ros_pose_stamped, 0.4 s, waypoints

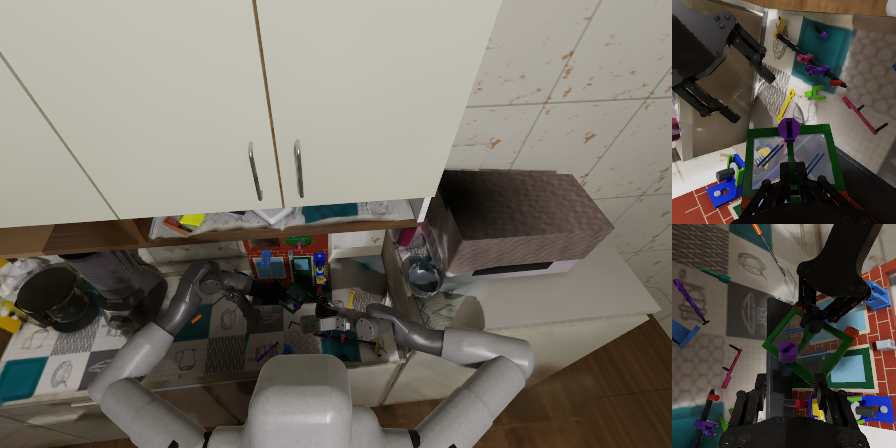R 403 27 229, 46 70 -55, 75 3 66, 47. L 449 105 216, 9 -76 -64, -32 59 -74, 7. Camera -78 -32 1231, 63 -2 -77, -1 -100 2
right_pose: {position: {x: 0.4026, y: 0.0269, z: 0.2291}, orientation: {x: -0.512, y: -0.717, z: -0.472, w: 0.019}}
right_gripper: {position: 0.0473}
left_pose: {position: {x: 0.4489, y: 0.1045, z: 0.2155}, orientation: {x: 0.163, y: -0.891, z: 0.424, w: 0.030}}
left_gripper: {position: 0.0069}

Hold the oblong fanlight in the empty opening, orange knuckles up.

right_pose: {position: {x: 0.4029, y: 0.0271, z: 0.2279}, orientation: {x: -0.512, y: -0.717, z: -0.473, w: 0.016}}
right_gripper: {position: 0.0475}
left_pose: {position: {x: 0.4486, y: 0.1021, z: 0.2187}, orientation: {x: 0.161, y: -0.889, z: 0.428, w: 0.028}}
left_gripper: {position: 0.0000}
